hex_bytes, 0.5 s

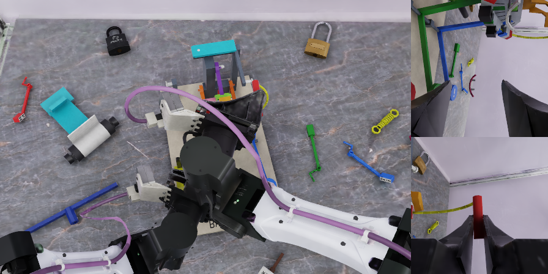R 76 592 350, 28 3 96, 20 -98 -3, 11. L 25 727 259, 35 20 92, 17 -97 15, 60. Camera 868, -1 91 42, 100 1 0

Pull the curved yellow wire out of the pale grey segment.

7C177F87081A7D2876FFF800800800800800800520
